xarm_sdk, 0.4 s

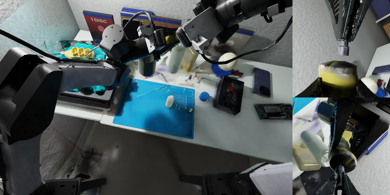R 377 -139 304, 51 35 -78, 52 60 61, 7. L 407 -117 261, 15 -96 26, -80 -27 -54, 30. Camera 48 -1 549, 47 -3 -88, -4 -100 2
right.set_servo_cartesian([376.7, -138.8, 304.2, 142.2, 7.2, 133.5])
right.set_gripper_position(66)
left.set_servo_cartesian([406.7, -116.6, 260.6, -64.9, -53.1, 168.1])
left.set_gripper_position(267)

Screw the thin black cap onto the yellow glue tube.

right.set_servo_cartesian([377.4, -138.1, 299.5, 142.7, 6.5, 132.8])
right.set_gripper_position(0)
left.set_servo_cartesian([405.0, -117.9, 262.7, -64.4, -52.4, 167.1])
left.set_gripper_position(0)
